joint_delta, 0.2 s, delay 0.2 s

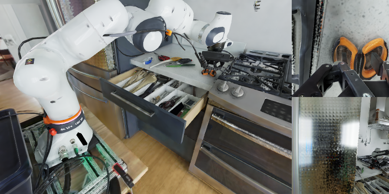R joints -23 61 17 -52 -9 123 -32, 816 -182 15, 20 6 -98, -32 95 0, 45. Camera -57 -517 426, 55 60 -58, 73 -69 -2

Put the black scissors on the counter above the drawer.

R466377509323504541528501
